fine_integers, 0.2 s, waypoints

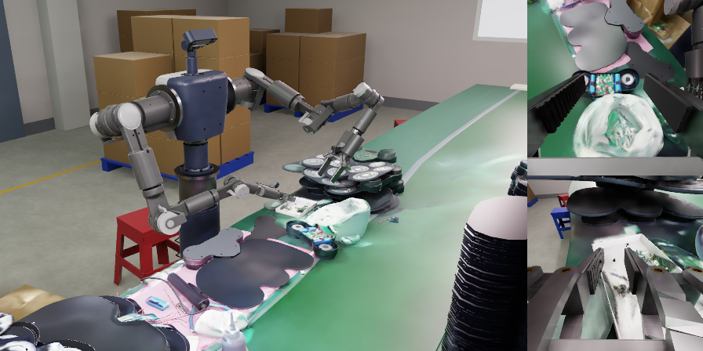R 309 239 42, 28 86 -42, 95 -31 -1, 27. L 555 76 233, -30 -56 -77, -88 47 1, 73. Camera 1333 -1481 873, -53 78 -34, 83 56 0
30857,23919,4179,-18017,-13002,-11405,2749,55496,7591,23307,12940,-21445,4621,7278

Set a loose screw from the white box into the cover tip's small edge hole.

30986,24217,3957,-17979,-13033,-11340,1595,55464,7618,23250,12941,-21508,4594,7476
